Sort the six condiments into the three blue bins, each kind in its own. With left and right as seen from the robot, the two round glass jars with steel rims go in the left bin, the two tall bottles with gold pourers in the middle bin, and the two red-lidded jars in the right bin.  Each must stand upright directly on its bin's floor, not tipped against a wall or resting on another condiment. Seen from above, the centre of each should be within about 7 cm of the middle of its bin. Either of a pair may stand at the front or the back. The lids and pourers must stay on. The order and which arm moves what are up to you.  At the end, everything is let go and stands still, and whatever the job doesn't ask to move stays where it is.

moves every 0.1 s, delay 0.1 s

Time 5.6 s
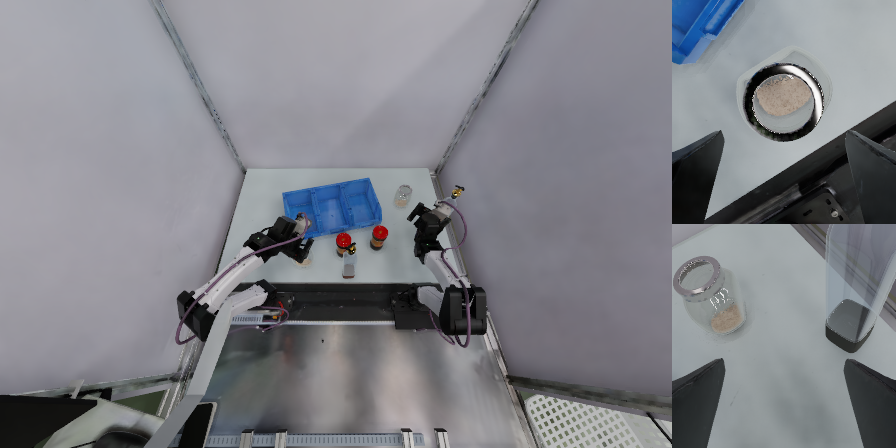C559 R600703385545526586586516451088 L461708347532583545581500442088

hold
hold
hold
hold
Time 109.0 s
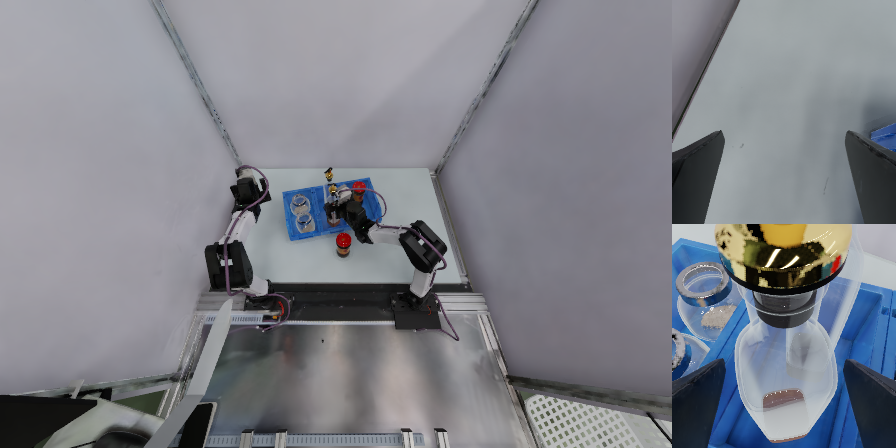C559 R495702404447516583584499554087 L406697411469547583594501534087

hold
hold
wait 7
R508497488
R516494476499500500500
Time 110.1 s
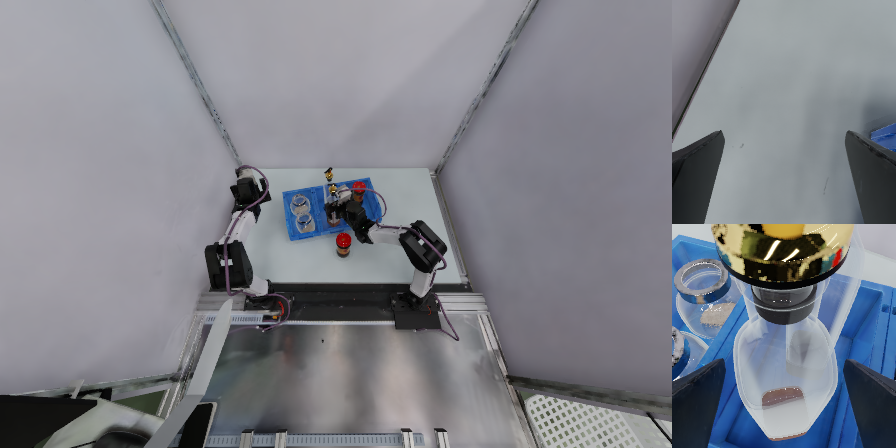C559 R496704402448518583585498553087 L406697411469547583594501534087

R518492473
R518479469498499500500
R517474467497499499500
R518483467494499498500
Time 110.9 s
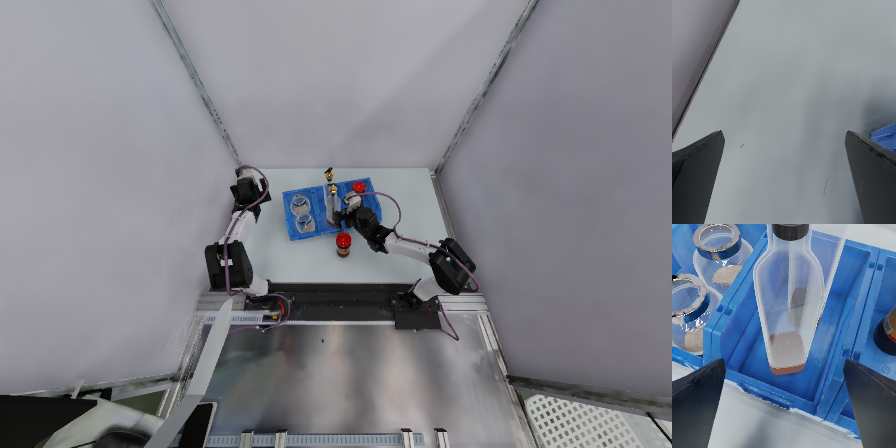C559 R507698383447533578582497557087 L406697411469547583594501534087

R511498453481487487500
R509493453481486487500
R508493453482486487500
R508495455483486488500
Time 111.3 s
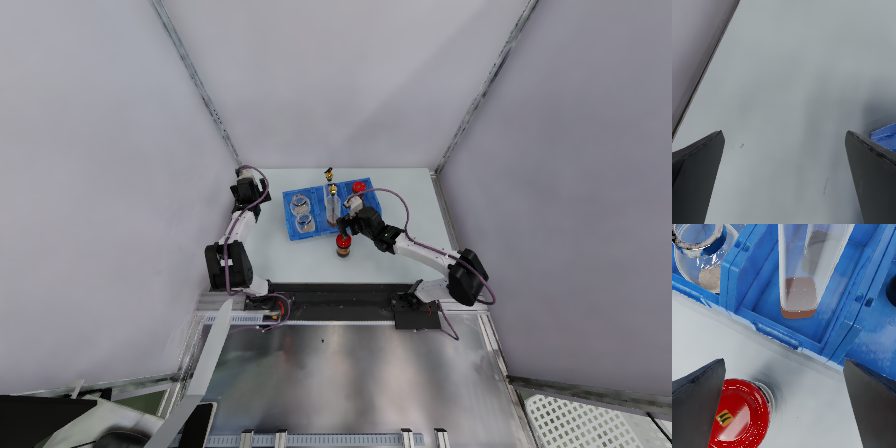C559 R510698371445552565575498566087 L406697411469547583594501534087

R509498460485488489500
R507499472490491492500
R505497476492492494500
R503494480495493495500
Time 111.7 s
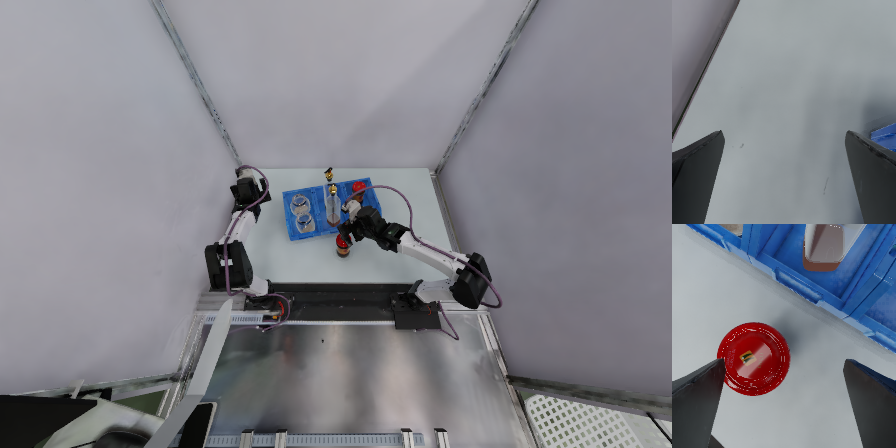C559 R513701364447564555571499570087 L406697411469547583594501534087

R501490482496493497500
R499488484497493498500
R499488486498494499500
R499487487498494499500
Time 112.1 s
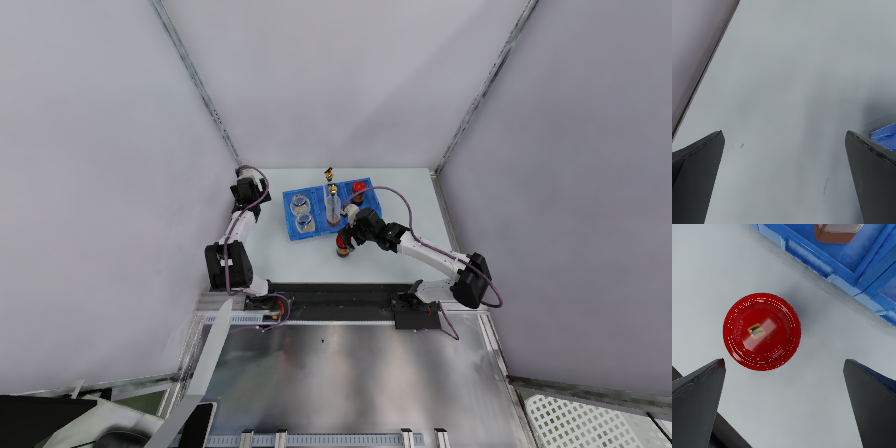C559 R514703359449571549568498573087 L406697411469547583594501534087

R499487488498494500500
R499486489498494500500
R498485492499495501500
R496484494500496502500
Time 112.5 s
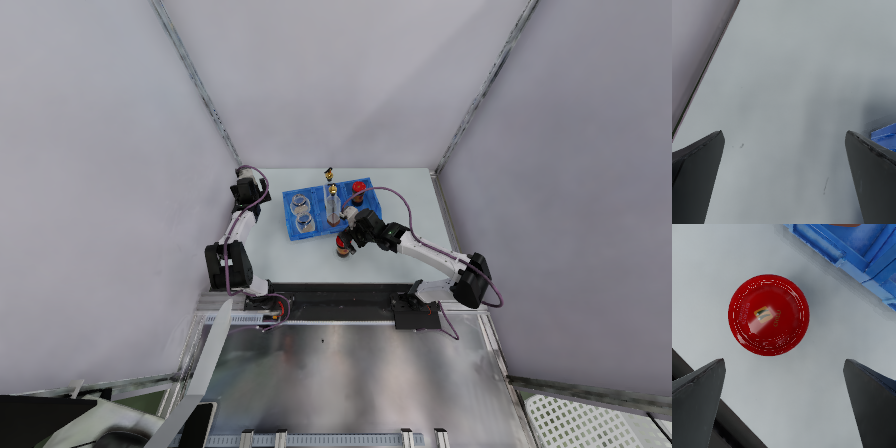C559 R515704357450574545566498575087 L406697411469547583594501534087

R495484496501496503500
R495484497501497504500
R495484498502497504500
R495484498502497504500
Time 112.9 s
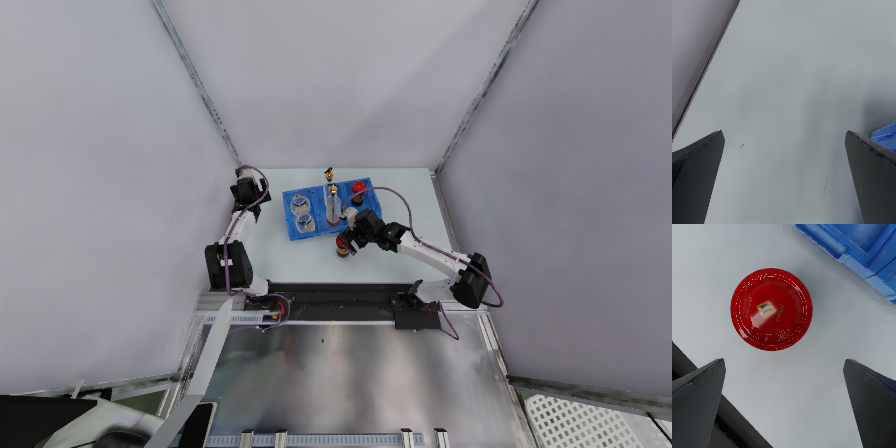C559 R515703356450574545565499576087 L406697411469547583594501534087

R495485498502497503500
R496489499501498503500
R498495499
hold
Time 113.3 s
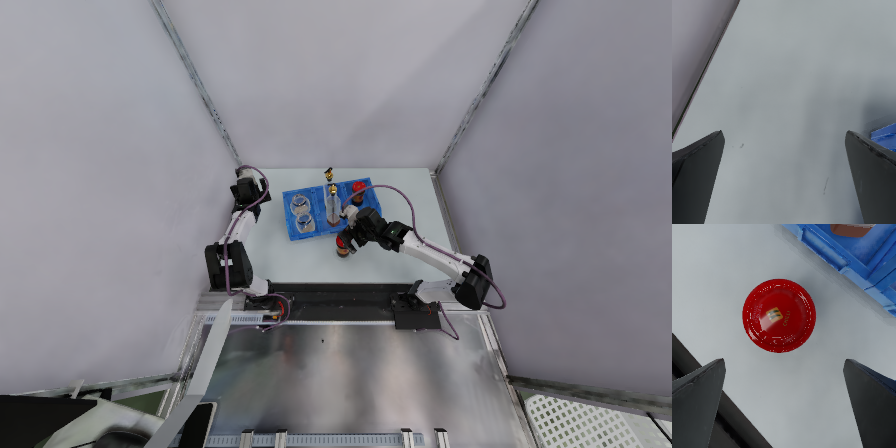C559 R514699356446571545564500577087 L406697411469547583594501534087

R501502500
R501502500
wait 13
R494515504
R489526508
R485535511
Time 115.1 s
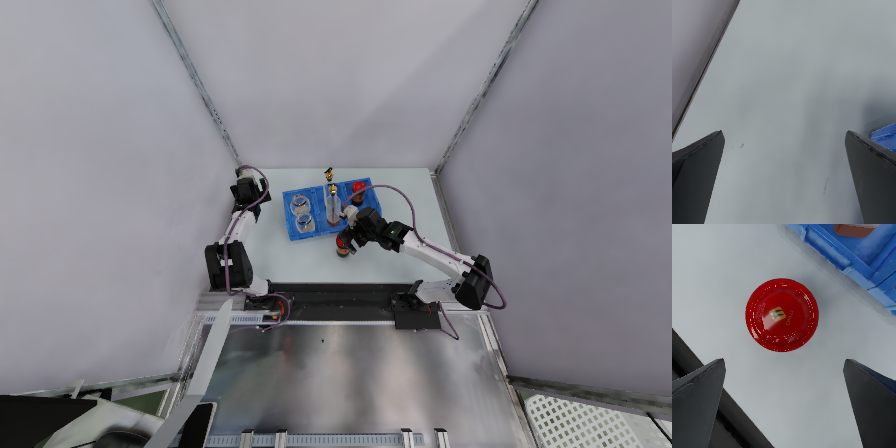C559 R513700356446571545563500577087 L406697411469547583594501534087

R487532510
R487526510
R486518509
R487518509
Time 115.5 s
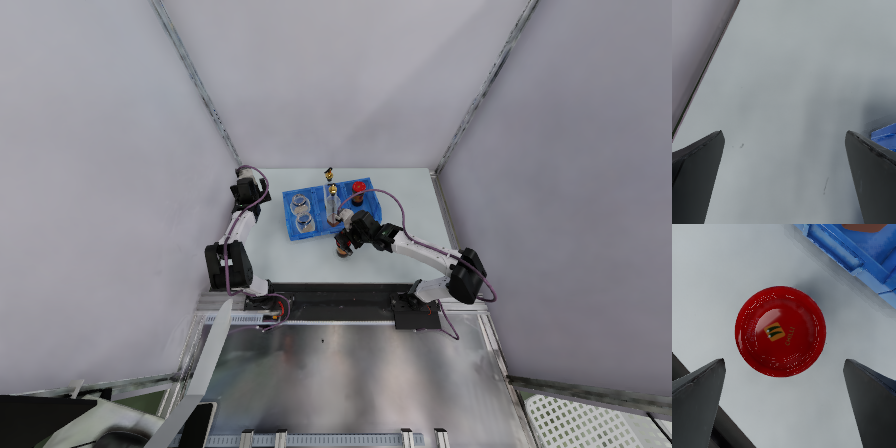C559 R510709358447573544563500577087 L406697411469547583594501534087

R489520507
R491518506
R492515505
R493513505
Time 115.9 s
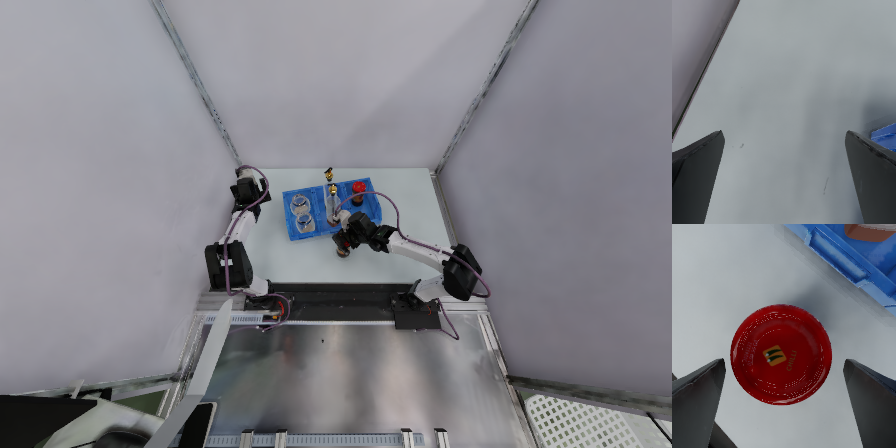C559 R508713360446572544563500577087 L406697411469547583594501534087

R493514504
R494515504
R495515503
R497512502
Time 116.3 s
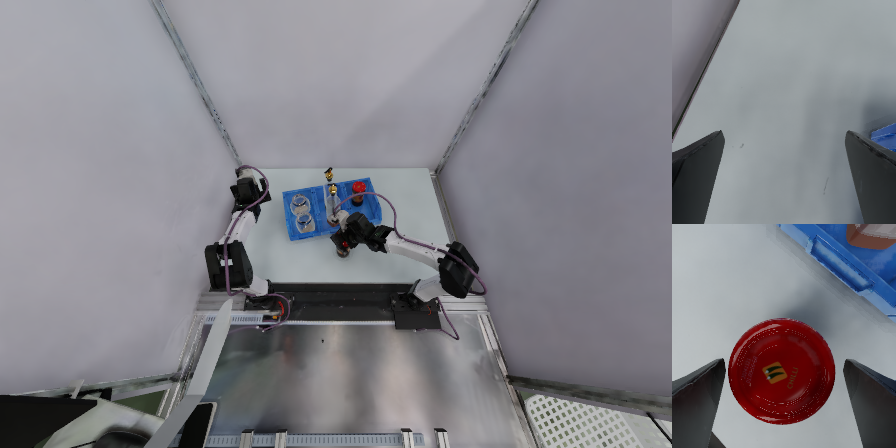C559 R506715361446572544563500578087 L406697411469547583594501534087

R498509501
R499508500
R499508500
R499508500
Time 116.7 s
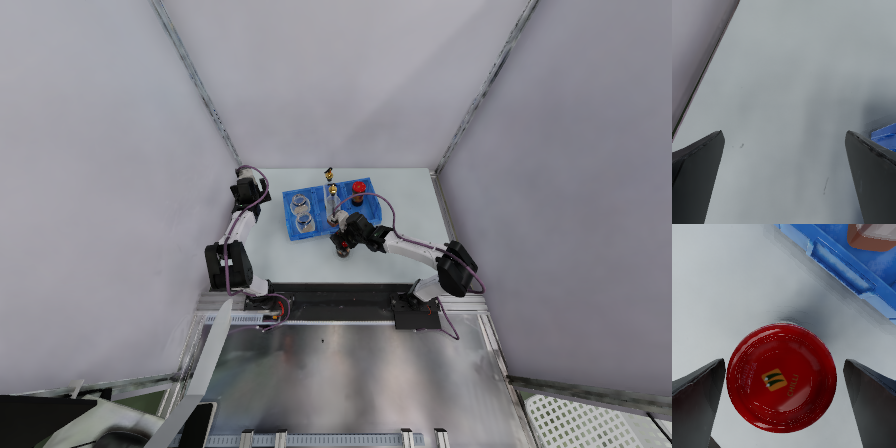C559 R506716361446571544563500578087 L406697411469547583594501534087

R500507500
R500505500
hold
hold
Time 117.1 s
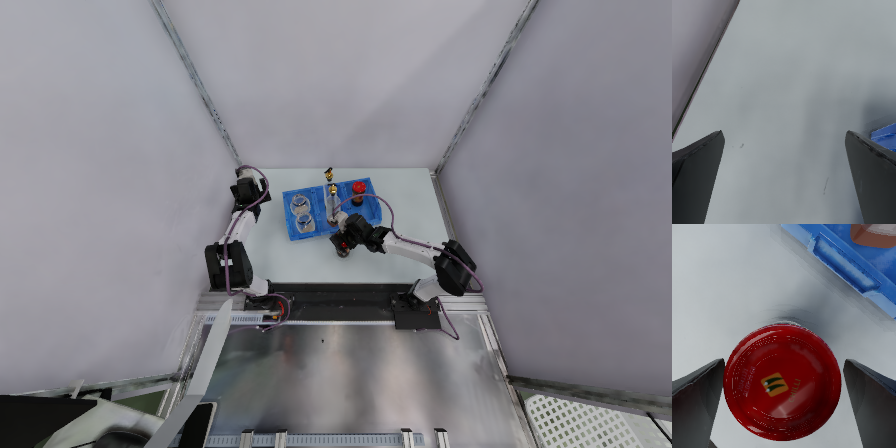C559 R506718361446572544563500578087 L406697411469547583594501534087

hold
hold
hold
R500500500500500499460
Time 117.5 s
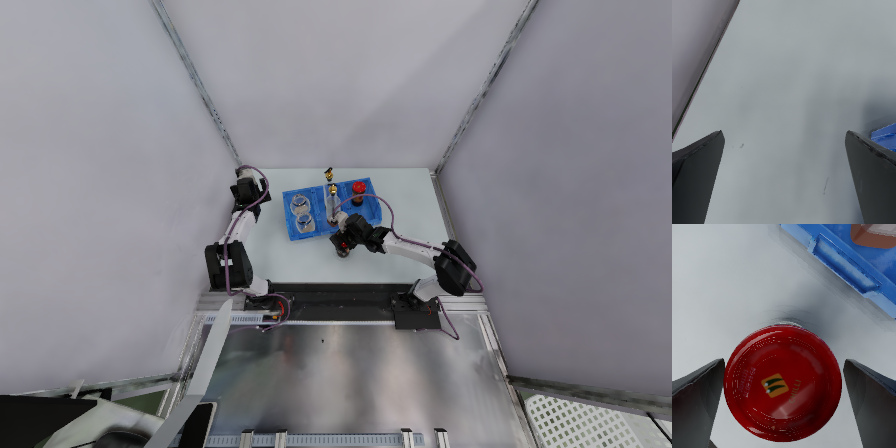C559 R506718361446572544563500577082 L406697411469547583594501534087

R500500500500500499460
R500500500500500499460
R501500500500500499460
R501500500500500499460
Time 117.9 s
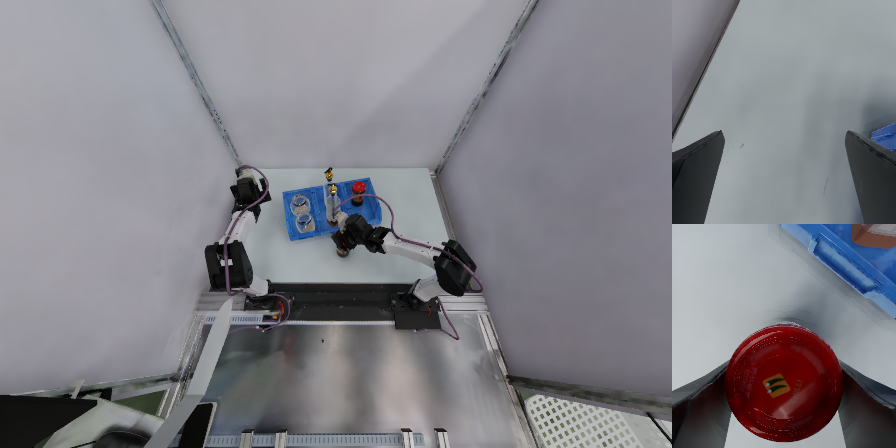C559 R506718361446572544563500577068 L406697411469547583594501534087

R501500500500500499460
R493481507505500504490
R485463513509500510490
R488441515509500510490
R491419516509500510490
R490420517509500510490
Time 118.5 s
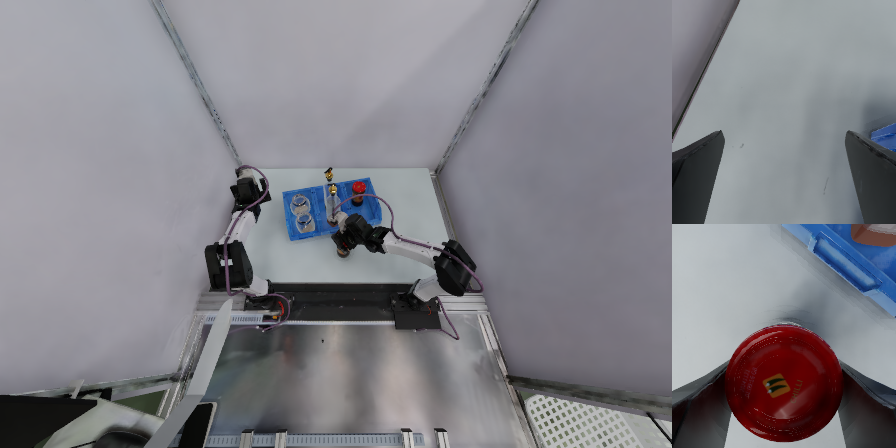C559 R506716361448574543563500577068 L406697411469547583594501534087

R487428516511500512490
R498424520511500511490
R509416523509500509490
R507418523509500510490
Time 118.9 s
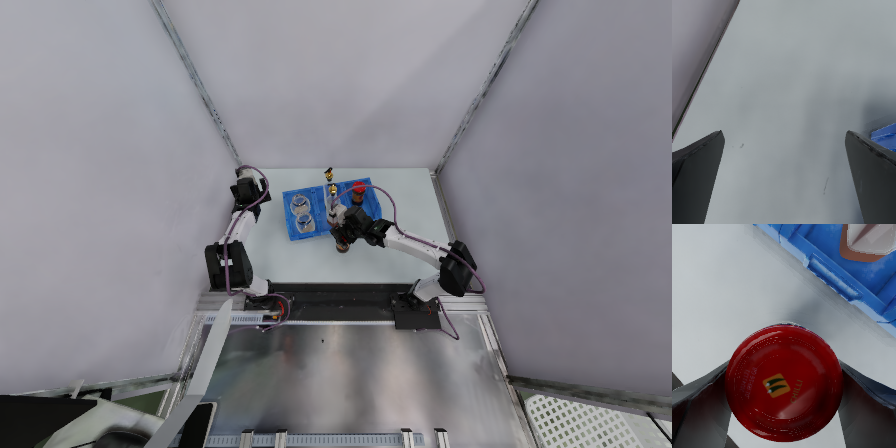C559 R508702365449574544565500576068 L406697411469547583594501534087

R499427521511499512490
R507434524511497510490
R520434529509497508490
R517434529509497509490
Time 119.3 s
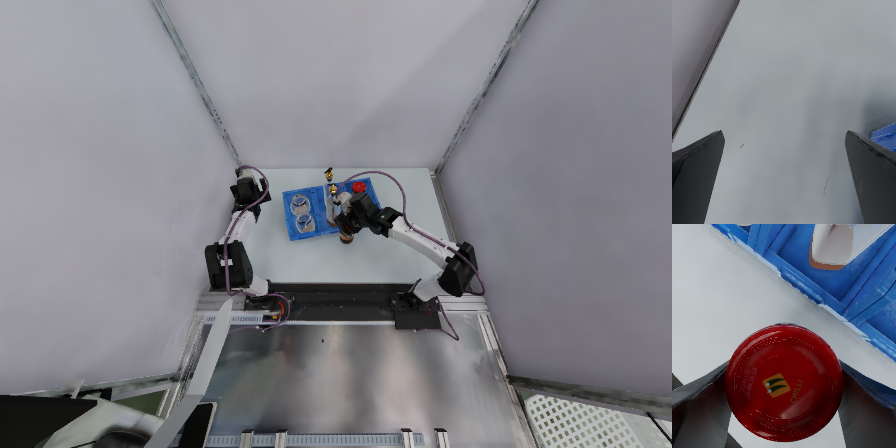C559 R513693371449573546567500574068 L406697411469547583594501534087

R516434536512498510490
R512445532511496508490
R513451530509494507490
R509455526509495507490
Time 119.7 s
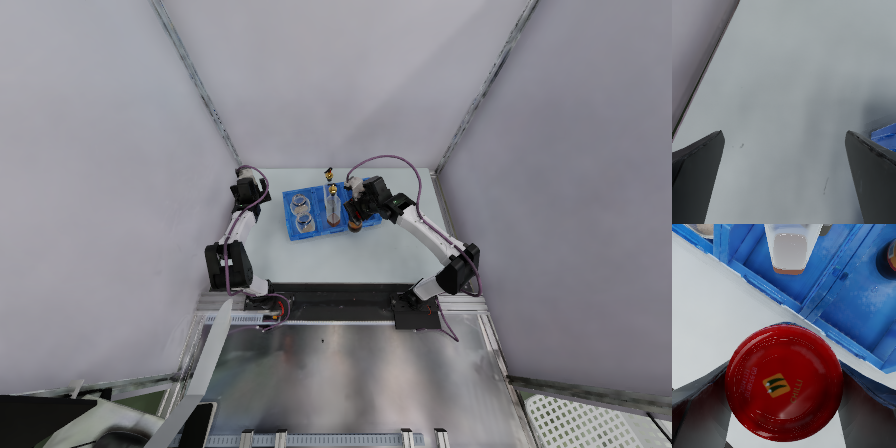C559 R520686379450572548569499573068 L406697411469547583594501534087

R512454531511495507490
R511454533511494508490
R513454540511494508490
R509457535512494508490
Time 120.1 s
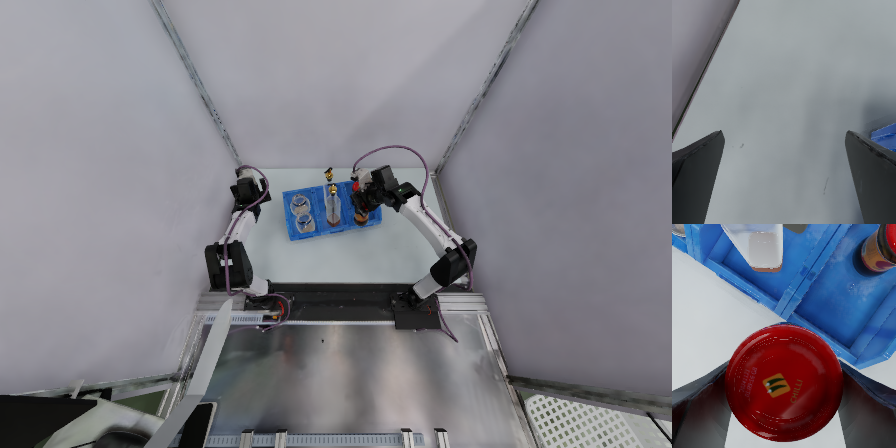C559 R528683390452573548570499571068 L406697411469547583594501534087

R506464535512494507490
R502471535512492508490
R501474541512491508490
R501472537513493508490
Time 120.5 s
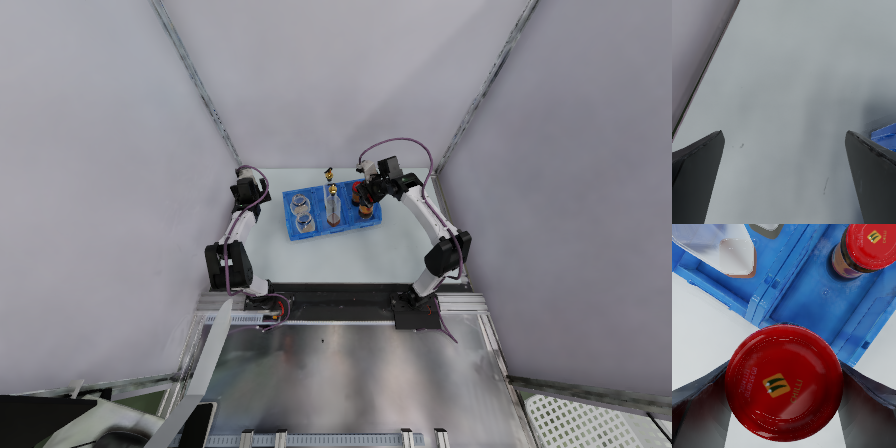C559 R531686397452574546569500572068 L406697411469547583594501534087

R496476537514493508490
R489479535516492509490
R483483540517491510490
R484479537517492510490
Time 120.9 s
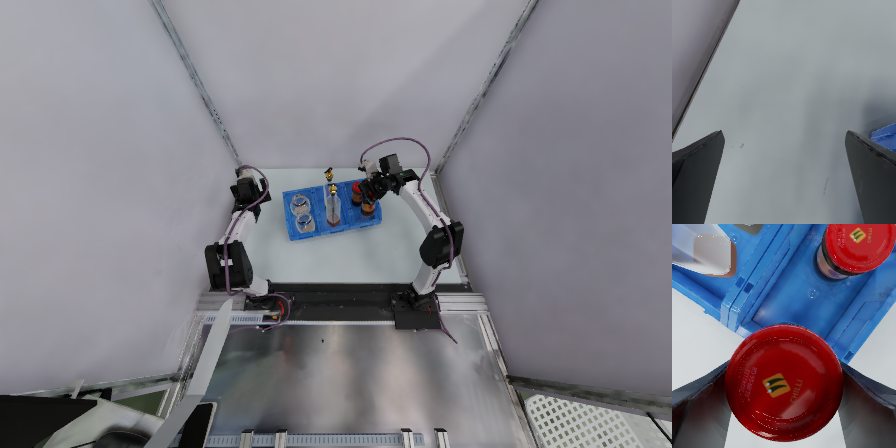C559 R533693404452576544568500573068 L406697411469547583594501534087

R487488535516492509490
R488493530515491509490
R487501529515490509490
R487498525514491509490
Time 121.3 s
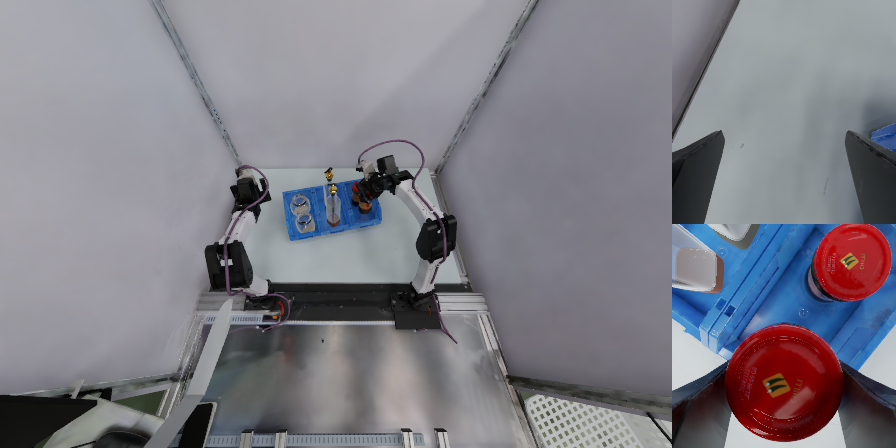C559 R532702411449574544565499576068 L406697411469547583594501534087

R488503520513492508490
R489503517513492509490
R490498516514492509490
R490490517514493509490
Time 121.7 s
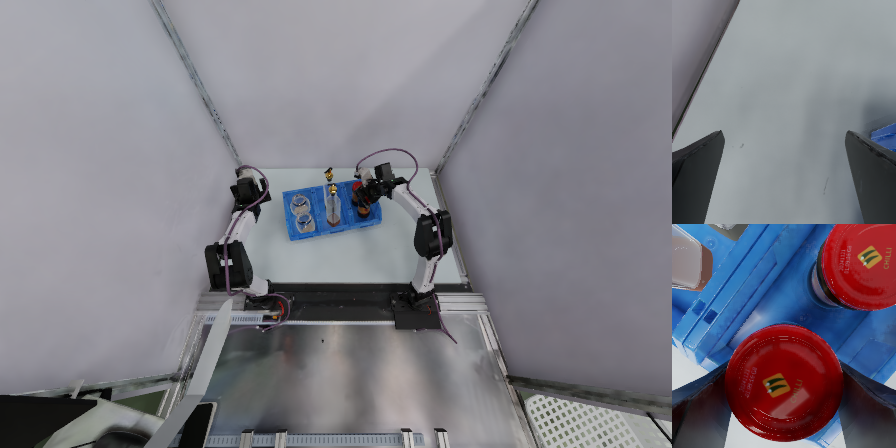C559 R532714411449575541563500578068 L406697411469547583594501534087

R490482519515494509490
R489477519515495509490
R489476518514495509490
R490478516513495509490
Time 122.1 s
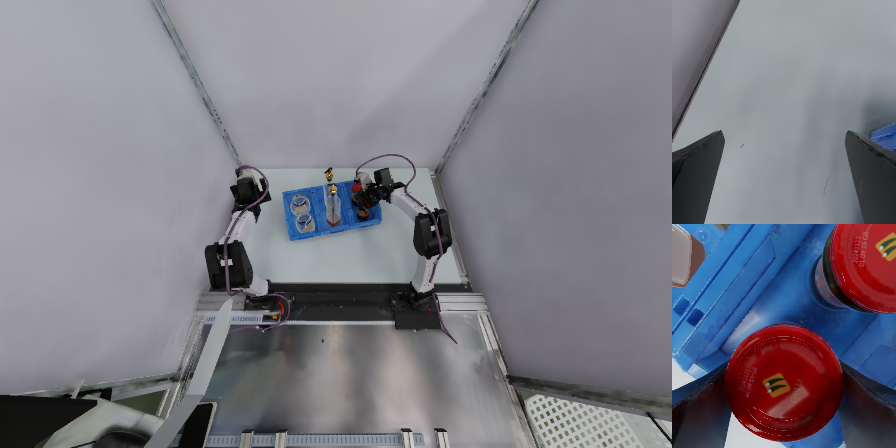C559 R532717412448574542563499578068 L406697411469547583594501534087

R490480515512495509490
R493484510509495507490
R495487505506496506490
R497490502504497504490
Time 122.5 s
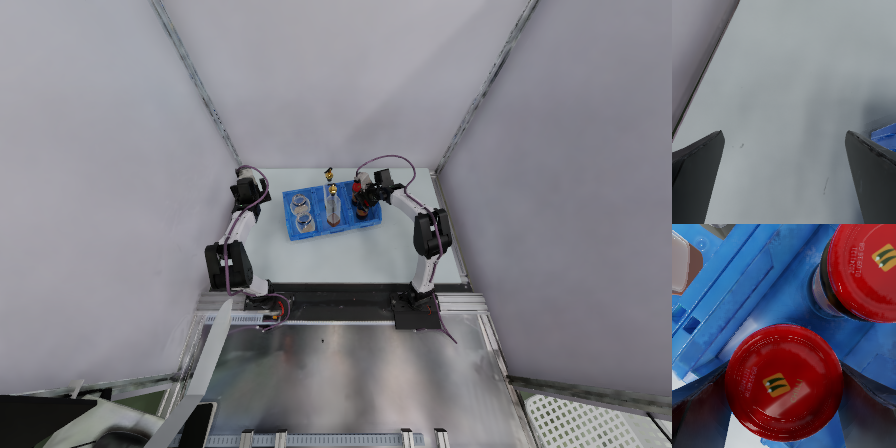C559 R531717413446572544562498578068 L406697411469547583594501534087

R498492500503497504490
R499495498502497503490
R500497496501497503490
R501499494499497502490
R502501492498497501490
R502501492498498501518
R502501493499498501518
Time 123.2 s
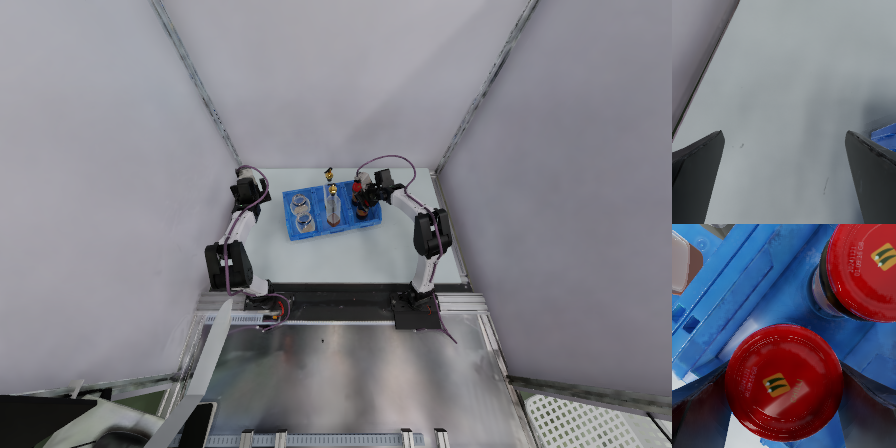C559 R531717413446572544562499578068 L406697411469547583594501534087

R502501493499498501518
R501499493
R501497495
R501496496
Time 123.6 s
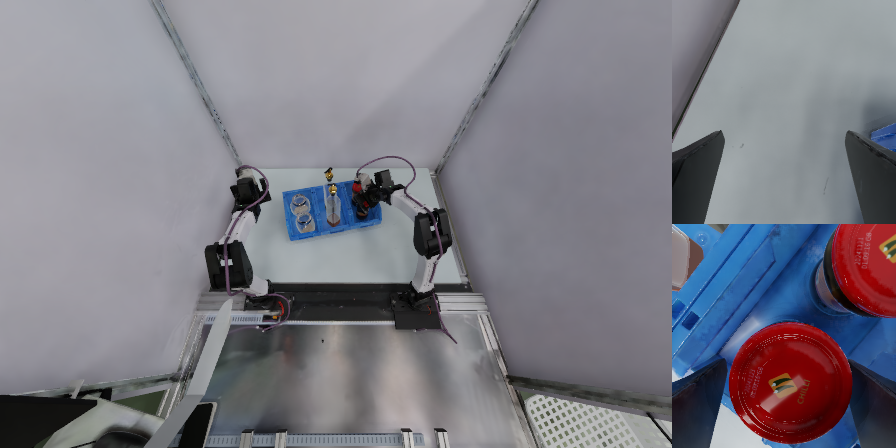C559 R531718412446573542562500579085 L406697411469547583594501534087

R500495496
R500493498501498502500
R500493498
R500492499
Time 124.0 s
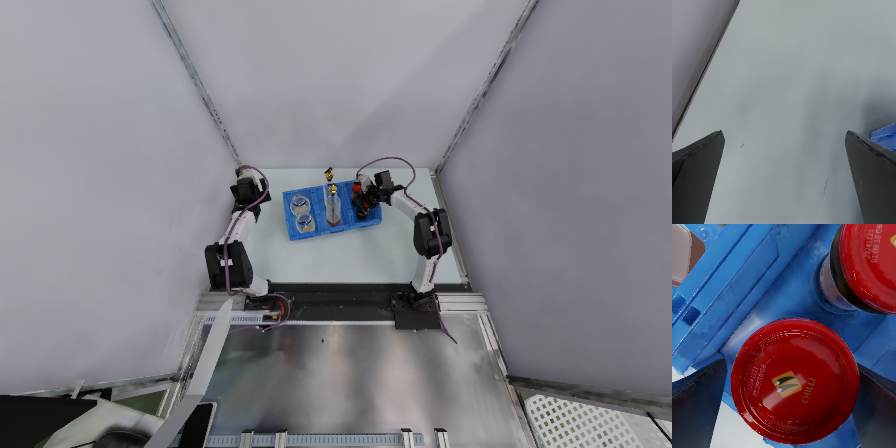C559 R532719411446573541561500579085 L406697411469547583594501534087

R500493499
R499496499
hold
hold
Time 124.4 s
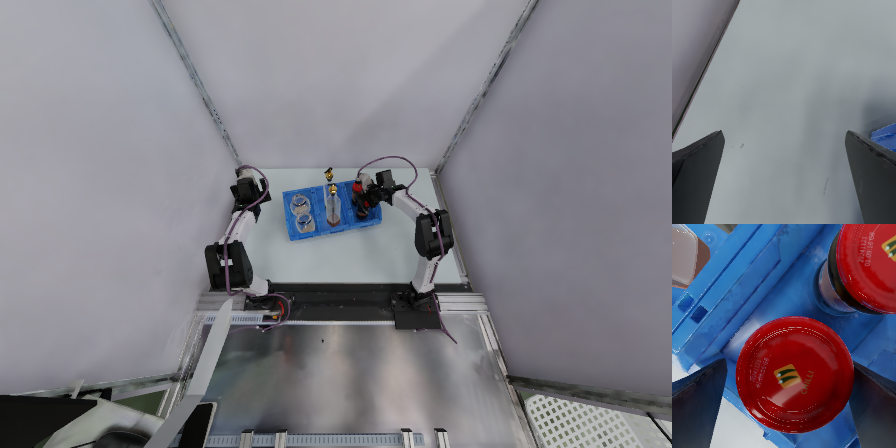C559 R531716411444572542560500580085 L406697411469547583594501534087

R500502500
R500502500
R500502500
R500502500
R500502500
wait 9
R506490497
R511479493500501500500
R521468488500504501500
R527456486503507502500
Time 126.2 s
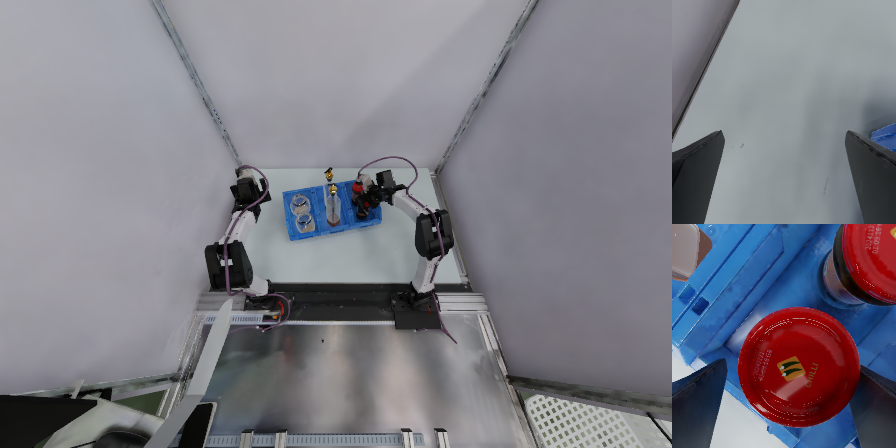C559 R535715408446574541562502578085 L406697411469547583594501534087

R532441482505507503500
R534438476504507502500
R520445479500499501500
R504452486497491499500
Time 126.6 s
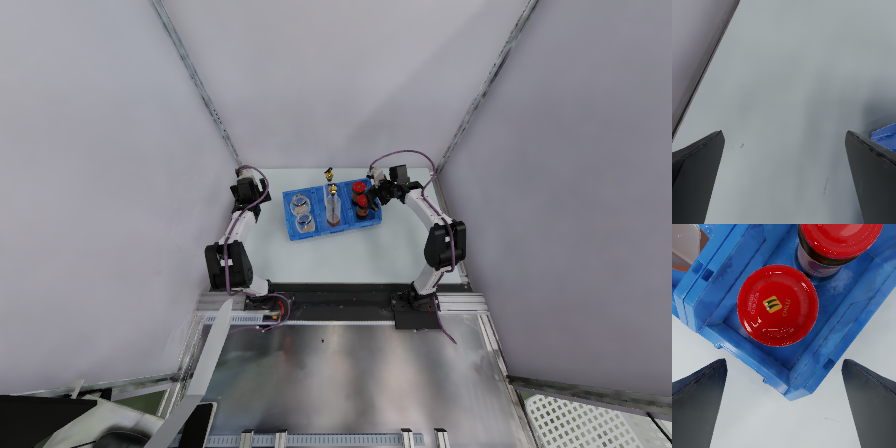C559 R544697404447571548567499575085 L406697411469547583594501534087

R494466495497490499500
R493482496497492499500
R496502491495495499500
R497507492495496499500
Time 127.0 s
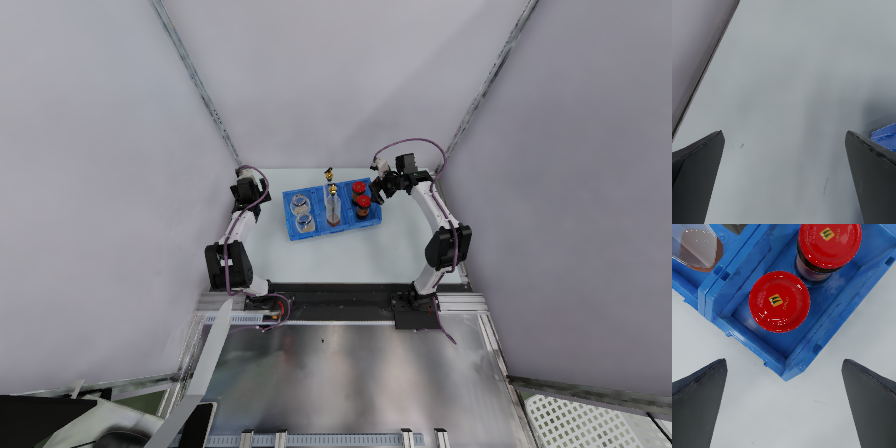C559 R543690404446571544562499578085 L406697411469547583594501534087

R497502497498497500500
R496499500
R496497502
R497496503
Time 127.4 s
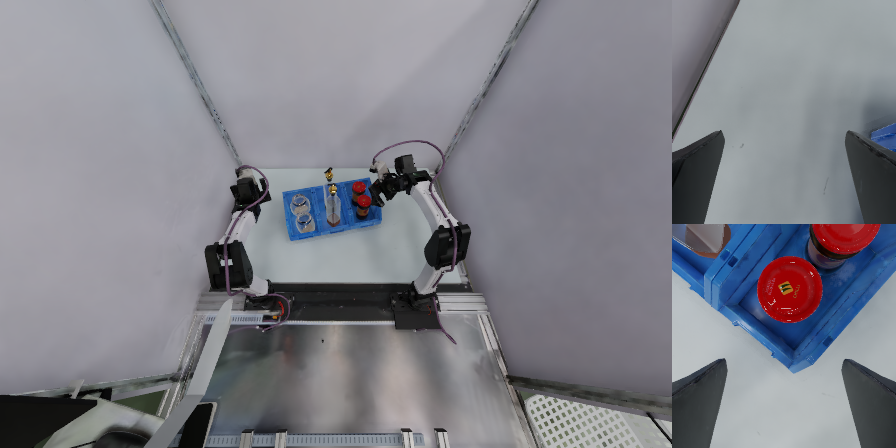C559 R543691403445573541561501579085 L406697411469547583594501534087

R498496502
R499497501
hold
hold
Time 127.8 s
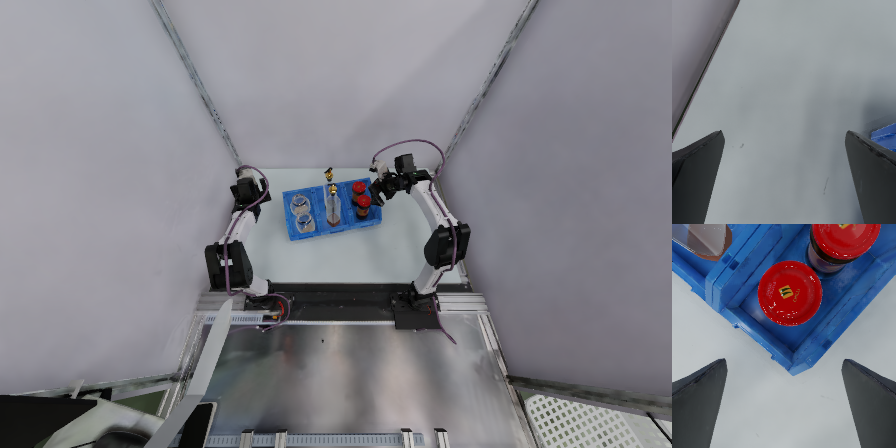C559 R543691403445572541561501580085 L406697411469547583594501534087

hold
hold
hold
hold
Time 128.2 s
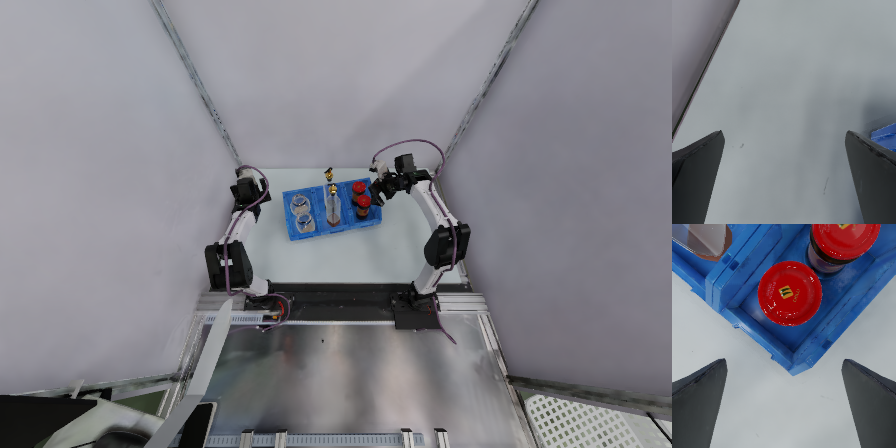C559 R543691403445572541561501580085 L406697411469547583594501534087

hold
hold
hold
hold
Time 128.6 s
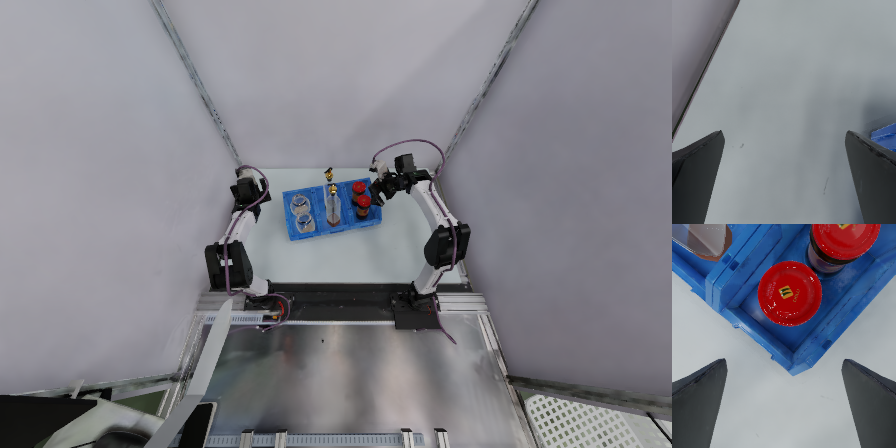C559 R543691403445572541561501580085 L406697411469547583594501534087

hold
hold
hold
hold
